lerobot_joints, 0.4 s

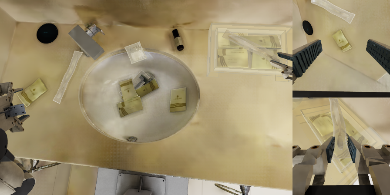R joints -22 35 150 68 21 24 -141, 587 -450 77, 56 54 -63, 79 -59 19, 25. L joints 37 116 101 98 -143 131 82, 374 316 141, 41 19 -89, -88 -16 -44, 76. Camera 280 -126 743, 22 11 -97, 10 -99 -9
{"right_j1.pos": -22.3, "right_j2.pos": 34.5, "right_j3.pos": 149.8, "right_j4.pos": 68.1, "right_j5.pos": 20.8, "right_j6.pos": 24.3, "right_j7.pos": -140.6, "right_grip.pos": 33, "left_j1.pos": 37.2, "left_j2.pos": 116.1, "left_j3.pos": 100.7, "left_j4.pos": 98.2, "left_j5.pos": -143.0, "left_j6.pos": 130.8, "left_j7.pos": 82.3, "left_grip.pos": 100}

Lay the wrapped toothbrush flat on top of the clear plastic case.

{"right_j1.pos": -22.7, "right_j2.pos": 34.6, "right_j3.pos": 150.0, "right_j4.pos": 67.9, "right_j5.pos": 21.0, "right_j6.pos": 24.3, "right_j7.pos": -140.8, "right_grip.pos": 69, "left_j1.pos": 37.2, "left_j2.pos": 116.1, "left_j3.pos": 100.7, "left_j4.pos": 98.2, "left_j5.pos": -143.0, "left_j6.pos": 130.8, "left_j7.pos": 82.3, "left_grip.pos": 100}
